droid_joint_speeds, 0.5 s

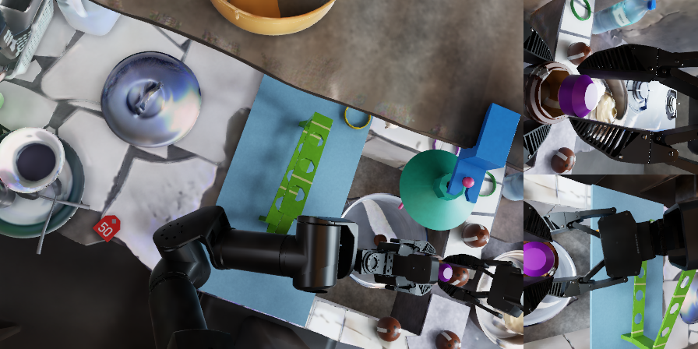R joints -8 -64 -3 -145 -22 54 79, 313 -177 453, 1 62 -78, 100 0 1, 36. L joints -36 24 -54 -132 42 65 -5, 316 -170 385, 18 -84 -51, -98 -19 -2, 60. Camera 217 299 1380, 16 -7 -98, 33 -94 12

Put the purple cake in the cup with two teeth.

[0.06, 0.02, 0.04, 0.01, 0.05, -0.05, -0.05, 0.65, 0.00, 0.00, 0.00, 0.00, 0.00, 0.00, 0.00, 0.80]
